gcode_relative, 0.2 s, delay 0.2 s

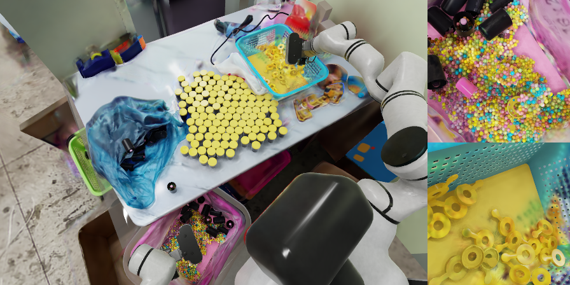R 432 -675 131, 45 -41 -79, 58 -54 61, 5. L 217 194 -21, 0 1 -100, -94 34 0, 46. Camera 127 98 838, 32 -31 -89, -70 -72 0

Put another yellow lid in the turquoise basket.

T1 G91 G1 X-0.4 Y-1.2 Z-22.7 A0.0 B0.2 C0.0 S0.0
T2 G91 G1 X-6.2 Y-14.9 Z-27.1 A0.0 B0.1 C0.0 S51.1
